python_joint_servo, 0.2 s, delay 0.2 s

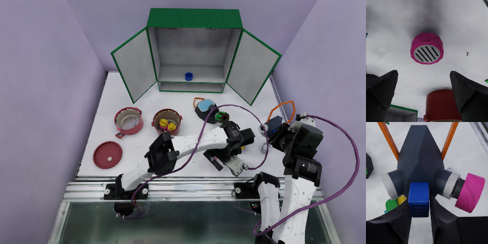R joints -23 29 43 -49 -7 11, 190 -352 193, 79 -21 -57, -39 -89 -21, 24. L joints -73 134 124 -80 -1 67, 164 -109 81, 0 -1 -100, -64 76 -1, 80. Camera -107 37 850, 49 0 -87, -1 -100 0
right.servo_j([-0.399, 0.499, 0.755, -0.848, -0.120, 0.196])
right.gripper.move(0.024)
left.servo_j([-1.276, 2.334, 2.171, -1.396, -0.011, 1.168])
left.gripper.move(0.080)

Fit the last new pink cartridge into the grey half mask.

right.servo_j([-0.400, 0.499, 0.761, -0.854, -0.123, 0.196])
right.gripper.move(0.000)
left.servo_j([-1.283, 2.328, 2.070, -1.314, -0.013, 1.178])
left.gripper.move(0.081)
